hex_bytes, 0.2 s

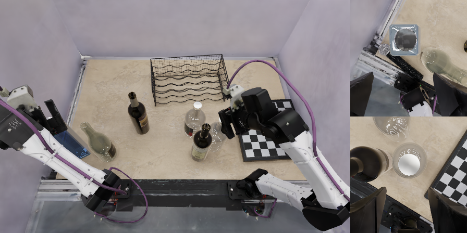R 199 689 344, -35 78 52, 84 2 54, 63. L -409 620 286, -30 79 54, 87 0 49, 87. Camera 949, 0 88 48, 100 0 0

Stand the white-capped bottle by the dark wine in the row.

7F78027FC80D7F8808491800800800800800800000
